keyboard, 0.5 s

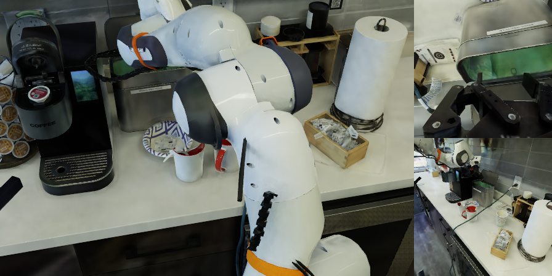R -126 708 1160, -4 85 53, -100 -4 -2, 67. Camera 974, 0 66 75, 100 0 0

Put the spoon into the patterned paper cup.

> d52 f7 s48 k6 e12 j1
